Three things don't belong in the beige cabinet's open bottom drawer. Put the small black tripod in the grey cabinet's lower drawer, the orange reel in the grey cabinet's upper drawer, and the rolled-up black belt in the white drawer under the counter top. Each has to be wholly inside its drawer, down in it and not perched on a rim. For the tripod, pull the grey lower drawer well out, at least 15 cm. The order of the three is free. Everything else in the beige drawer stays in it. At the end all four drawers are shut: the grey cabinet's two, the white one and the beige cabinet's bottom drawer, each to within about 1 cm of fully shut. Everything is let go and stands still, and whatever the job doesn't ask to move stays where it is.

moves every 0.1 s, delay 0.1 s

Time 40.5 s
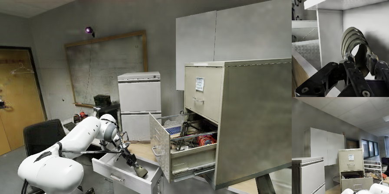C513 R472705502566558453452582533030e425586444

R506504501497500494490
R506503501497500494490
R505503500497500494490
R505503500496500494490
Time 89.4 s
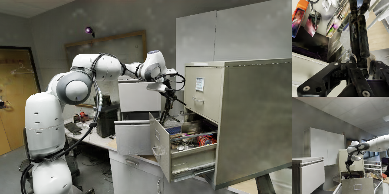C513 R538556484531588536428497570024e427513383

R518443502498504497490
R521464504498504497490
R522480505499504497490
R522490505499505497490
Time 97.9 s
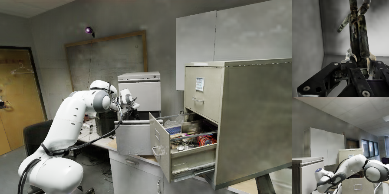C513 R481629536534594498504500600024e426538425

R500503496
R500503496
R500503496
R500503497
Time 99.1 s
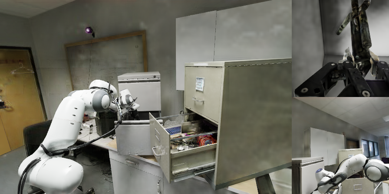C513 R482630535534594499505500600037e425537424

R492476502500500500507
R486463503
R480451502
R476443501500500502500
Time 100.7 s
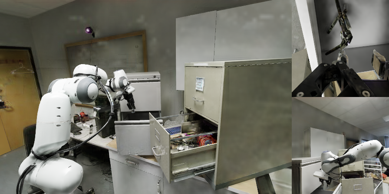C513 R470590531525595517508480598049e419520405

R493495504501497503500
R496495503
R498496502
R500497502
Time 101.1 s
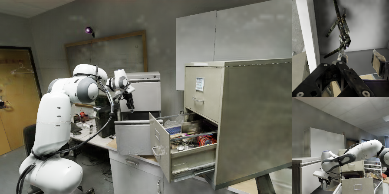C513 R468589532522596519506479598049e420520404

R500499502
hold
hold
hold
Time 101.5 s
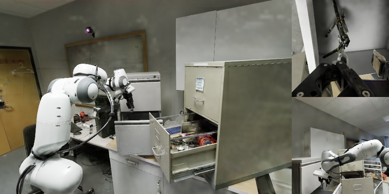C513 R468588532522596519506479598049e420519404

hold
R500503491501499501495
R500505481503498503495
R499507467506496505486
R498508454508495506490
R496507445509494506492
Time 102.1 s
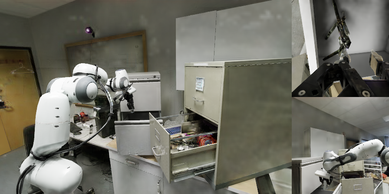C513 R469590530517596523504476597038e419518401

R493507439509494506489
R491508437509494506489
R491509435510494506490
R493508448508496504500
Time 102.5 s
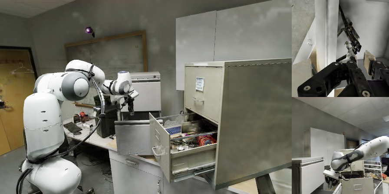C513 R468592517507595531500468595022e416512388

R494516452508496503492
R494523455510496503492
R495530456511496504492
R498539465511498502500
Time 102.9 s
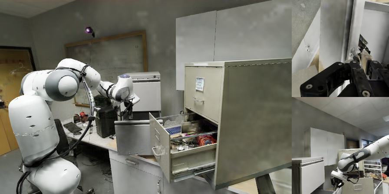C513 R467596506500592540497460592014e412510378

R499544475510499501500
R497548485510500500500
R496537490507500499500
R498538496506500498500
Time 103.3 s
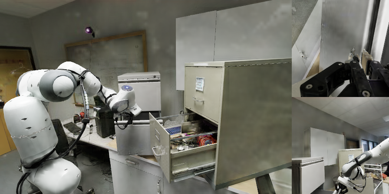C513 R466608501496587549497451587014e411509376

R500541501507501498500
R502536503506501498500
R504529506504501498500
R505518510502501498500
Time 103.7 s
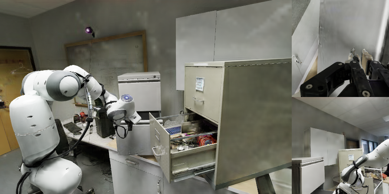C513 R465617501496583555497444583014e413510380

R505509513502501498500
R506503516502501498500
R506502517502501498500
R506503517
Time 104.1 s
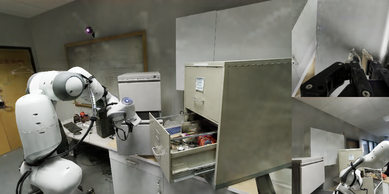C513 R465620505496582557497443582014e414511384

R506503521502501498500
R506503527503502498500
R507503540504502498500
R507503550504502498500
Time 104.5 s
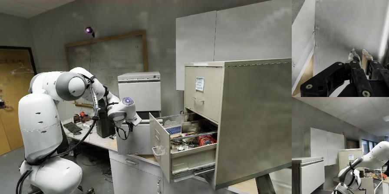C513 R465620508495581558497441581014e415512386

R508503553504501498500
R508503558504501498500
R508503561505502498500
R508503561505502498500
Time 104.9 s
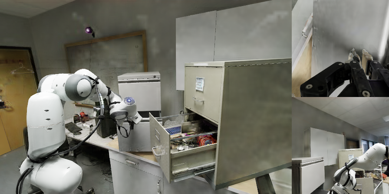C513 R466620519495579561497439579014e418515394

R508503562505502498500
R508503563505502498500
R508503562505503498500
R508503563505503498500
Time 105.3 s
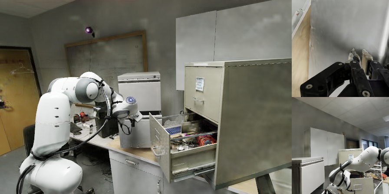C513 R467620533494577564496436577014e421520403

R508503562505504499500
R508503558505504499500
R508503548504504499500
R508503541503503498500
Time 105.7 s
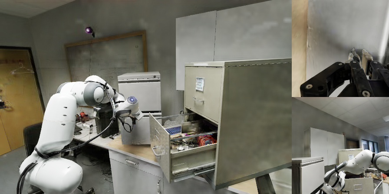C513 R468620547494574567496433574014e423525412

R507503535502503498500
R507503531502503498500
R507503528501503498500
R507503523501503498500
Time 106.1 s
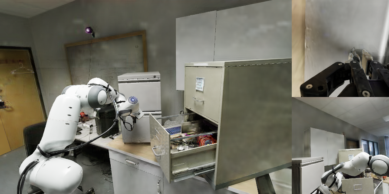C513 R468621556494572569497431572014e425530417

R507503520500503498500
R507503518500503498500
R506502516500503497500
R506502516499502497500
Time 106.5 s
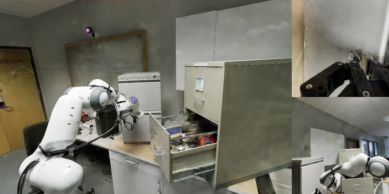C513 R468621559494571570497430571014e425532419

R506502516499502497500
R506502515499502497500
R506502512499502498500
R506502510499502498500
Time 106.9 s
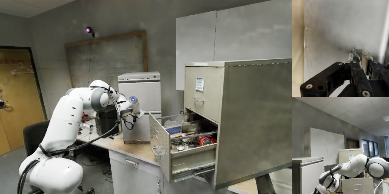C513 R469621561494571570497430571014e425533421

R506502508499502498500
R506502506499502498500
R505502506499502498500
R505502505499502498500
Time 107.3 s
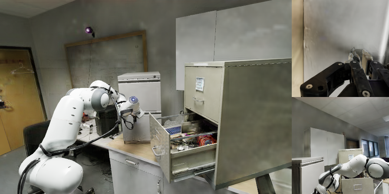C513 R469621562494571570497430571014e426534421

R505502505499502498500
R505502505499502498500
R504502505
R503502505
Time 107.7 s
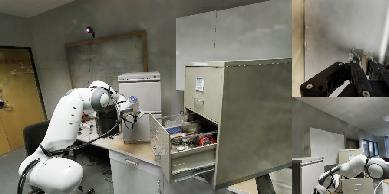C513 R469621562495572569497431572014e425534422

R503501505
R503501505
R503501505
R503499496
R502496486
R502484473501501499507
R501472459502501499507
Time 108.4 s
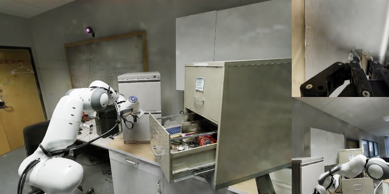C513 R470621562496572569497431572015e425533421

R500452451504500500520
R499437447506500500514
R503427455510500500523
R507426464512500501513
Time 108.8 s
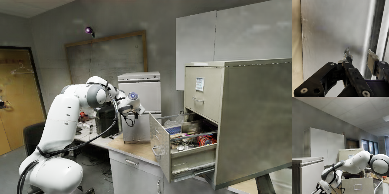C513 R474608556499569573498427569035e424528414

R512430473514500501520
R516434481514500501512
R519436486515500501519
R520435492516500500511
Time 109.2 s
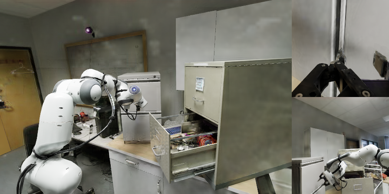C513 R481585552502557582501418557055e423521405

R521433496517500500519
R522432498517500500511
R522432499516501500518
R522433499516501500510
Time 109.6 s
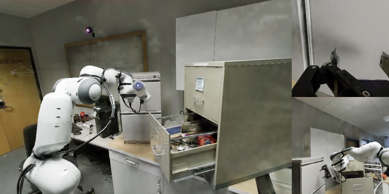C513 R492562553505541591502409541075e425520402

R516445499514500500512
R511457498512500500500
R504475497507499499500
R499489497504499499500
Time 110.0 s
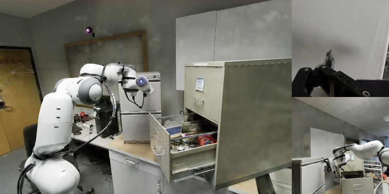C513 R498547554507530595503404529088e426520401

R495498497
R495501497
R495502497
R496502496
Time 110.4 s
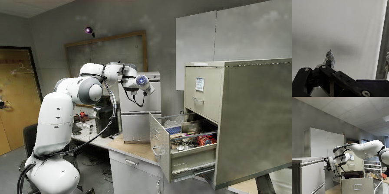C513 R498545554507528596502404528088e426520401

R497502496
R497503496
R497503496
R497503496
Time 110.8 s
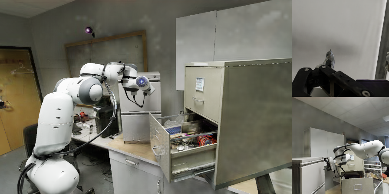C513 R498546554507527596502404527088e427520401

R497501496
R497499496
R498498497
R498498497
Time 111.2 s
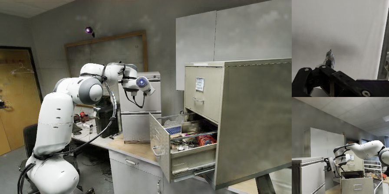C513 R497547554507528596502404528088e427519401

R499498498
hold
hold
hold
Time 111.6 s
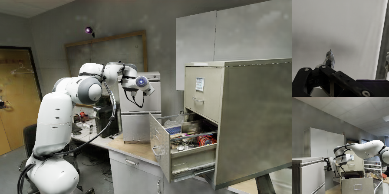C513 R497546553506528596501404528088e426519400

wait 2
R502501508
R503502516
R504503523500499501500
R505503528
R507503530
R507502526
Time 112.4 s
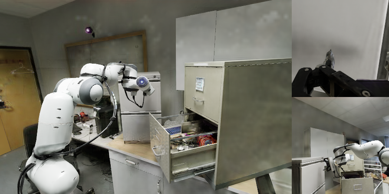C513 R496546555505528596502404527088e427520401

R506501524
R505500523
R504500522
R504500522
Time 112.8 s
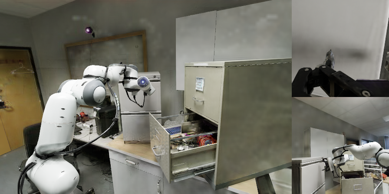C513 R497547559504527596502404527088e429522404

R505500522
R505500521
R505501519
R505501516
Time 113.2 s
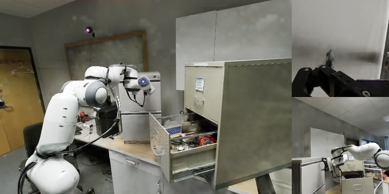C513 R497547561504527596502404527088e430524406

R505501514
R505501512
R505500512
R504501510
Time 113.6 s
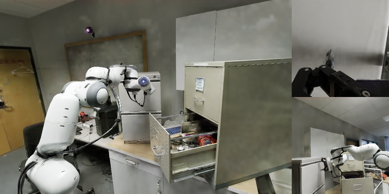C513 R497547563504528596502404528088e430525408

R504500508
R504500504
R503499501
R502499499
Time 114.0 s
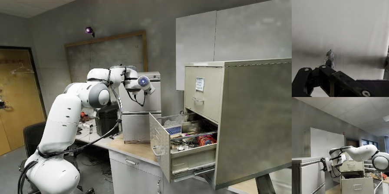C513 R498547566505528596502404528088e431527410

R500499498
R499500498
R499500498
R499500498
R498504498
R498508497
R498516496
R498523495499500500500
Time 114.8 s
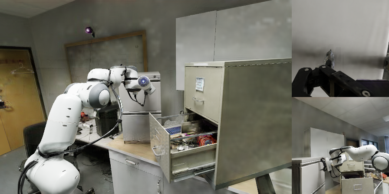C513 R499547566506528596502404528088e431527410

R498531494498499500500
R498541492497499500500
R497544479496499500500
R497548466495499500500
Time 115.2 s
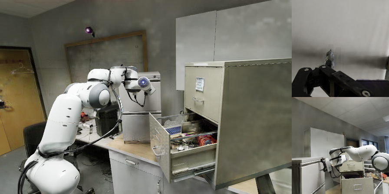C513 R499548566506527596502404526088e431526410

R496548451493499500500
R495548439492499500500
R495548445492499501500
R496548454492499501500
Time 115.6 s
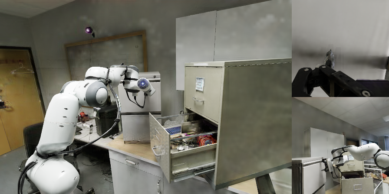C513 R499548560506525596501403525088e429523406

R496548450492499501500
R495548443493499501500
R496548448493498501500
R495548441493498501500
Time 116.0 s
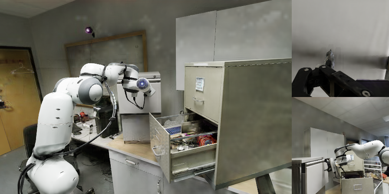C513 R498548551507526596502404526088e427519399

R495548436492499501500
R496548445493499501500
R496548455493499500500
R496548451493499500500
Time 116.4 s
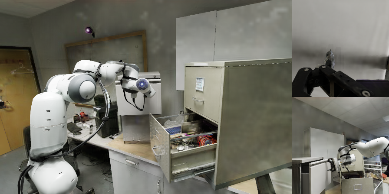C513 R497548541506527596502404527088e423515392

R496548444493499501500
R496548448493499501500
R496548441493499501500
R495548436493500500500
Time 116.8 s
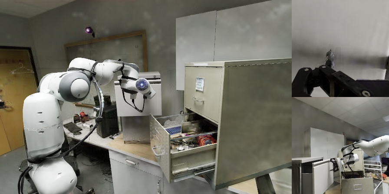C513 R497548533506528596502404528088e420512386

R496548445493500500500
R496548454494500500500
R496548450494500501500
R496548444494499501500
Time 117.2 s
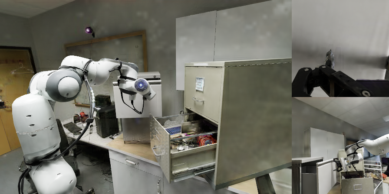C513 R496548524506529596502404529088e415510379

R496548449493499501500
R496547447493499500500
R496545448493500500500
R496542450493500500500
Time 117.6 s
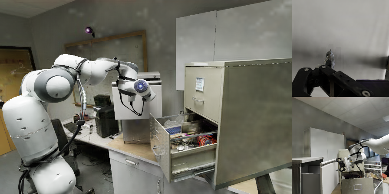C513 R496548516506528596502404528088e412509374

R496539452493499500500
R497529460493499500500
R497518468493499500500
R497507475494499501500
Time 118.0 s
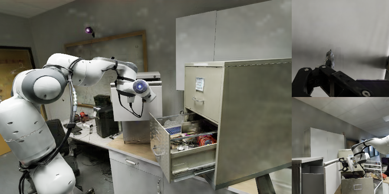C513 R496548508506530595501405530088e408508369

R497497480495500501500
R496496477497499501500
R494496474
R491491466496498500500
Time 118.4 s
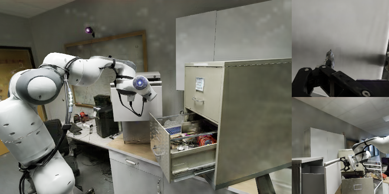C513 R497546504507534594502406534088e406508367

R490486460493498500500
R498479458488499497494
R506474458483500494494
R516474463480502490488
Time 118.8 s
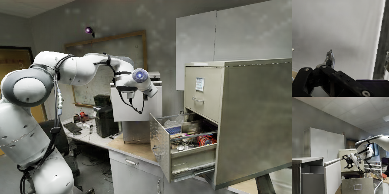C513 R499542495508542590500409542084e403508363

R524475470479502488493
R525479477480502489489
R526482482480502490495
R522487488484501492492
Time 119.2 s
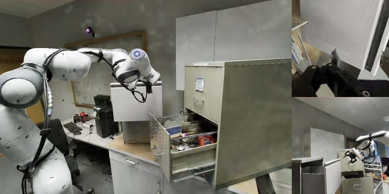C513 R506533484518558580492420560071e400509362

R519491492486500494500
R512498497491499497500
R506502500494499499500
R501504501496498500500
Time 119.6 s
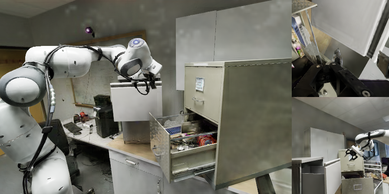C513 R512529481525565572488428569066e401508364

R498505501497498501500
R497504501497498501500
R497504500498498501500
R497503500
